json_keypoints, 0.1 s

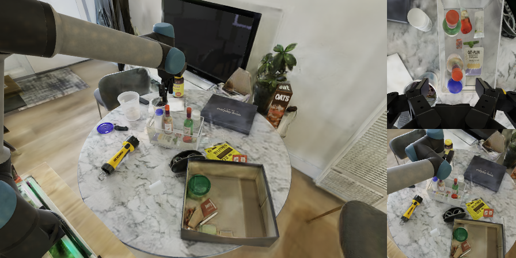R 667 60 234, 0 0 -100, -93 -38 0, 72. Camera 122 -470 729, 60 41 -68, 60 -80 4
{"arm": {"points": [667.6, 60.1, 353.7, 710.1, 77.1, 233.5, 624.8, 42.3, 233.8]}}

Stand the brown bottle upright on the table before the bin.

{"arm": {"points": [657.9, 59.5, 306.8, 691.9, 73.8, 186.6, 622.5, 45.5, 187.0]}}
